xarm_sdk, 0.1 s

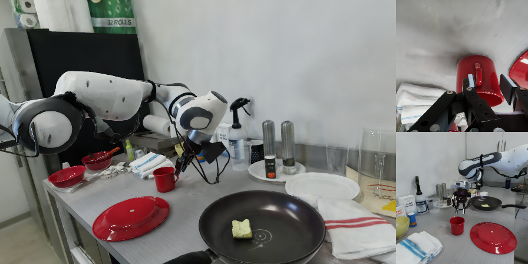R 735 74 88, -18 55 -82, -95 -31 0, 35. Camera 206 -624 441, 66 71 -23, 70 -70 -12
arm.set_servo_cartesian([735.3, 74.1, 87.9, 179.7, 35.2, -72.2])
arm.set_gripper_position(353)

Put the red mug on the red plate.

arm.set_servo_cartesian([737.3, 82.1, 68.8, 179.9, 34.8, -70.6])
arm.set_gripper_position(338)
